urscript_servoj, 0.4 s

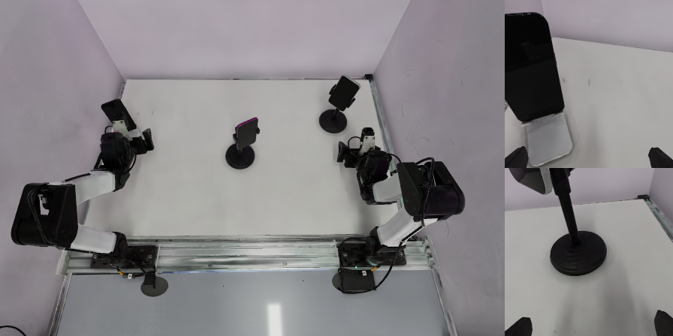R joints 1 96 16 60 -3 5, 377 -387 76, 93 6 -35, 3 -99 -10, 95. L joints -3 84 30 30 -7 -7, 406 396 127, 91 6 -41, 9 -99 5, 95. Camera -150 -24 948, 45 1 -89, -1 -100 -1
servoj([0.0113, 1.6787, 0.2816, 1.0434, -0.0436, 0.0915]) # right
rq_move(0) # right
servoj([-0.0568, 1.4729, 0.5232, 0.5184, -0.1246, -0.1258]) # left
rq_move(0) # left

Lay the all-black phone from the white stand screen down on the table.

servoj([-0.0610, 1.4607, 0.9436, -0.0956, -0.4177, -0.3023]) # left
